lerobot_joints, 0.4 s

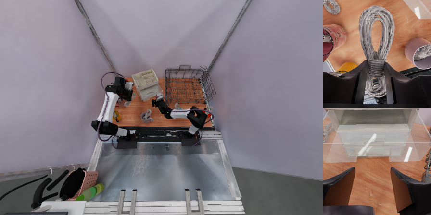R joints 56 95 46 43 31 3, 333 28 174, 91 41 -10, 41 -91 0, 61. L joints -6 82 89 -69 6 16, 301 261 239, 44 -16 -88, -40 -92 -3, 29. Camera -164 3 936, 47 -4 -88, -4 -100 2
{"right_j1.pos": 55.7, "right_j2.pos": 95.1, "right_j3.pos": 45.6, "right_j4.pos": 43.4, "right_j5.pos": 31.1, "right_j6.pos": 2.8, "right_grip.pos": 71, "left_j1.pos": -6.2, "left_j2.pos": 82.4, "left_j3.pos": 89.5, "left_j4.pos": -69.1, "left_j5.pos": 6.2, "left_j6.pos": 15.8, "left_grip.pos": 33}

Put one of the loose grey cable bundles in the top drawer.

{"right_j1.pos": 55.7, "right_j2.pos": 95.1, "right_j3.pos": 45.6, "right_j4.pos": 43.4, "right_j5.pos": 31.1, "right_j6.pos": 2.8, "right_grip.pos": 71, "left_j1.pos": -20.0, "left_j2.pos": 102.5, "left_j3.pos": 127.5, "left_j4.pos": -87.2, "left_j5.pos": 3.6, "left_j6.pos": 23.4, "left_grip.pos": 0}
